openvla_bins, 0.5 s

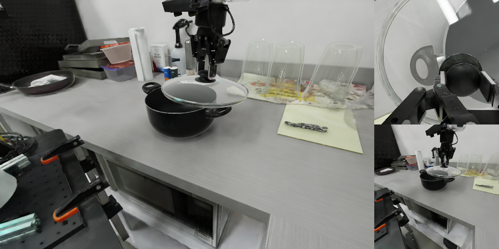R 52 -142 510, -3 87 50, -54 -44 72, 45. Camera 359, -6 -84 -54

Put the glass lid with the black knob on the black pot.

93 118 156 125 107 121 15
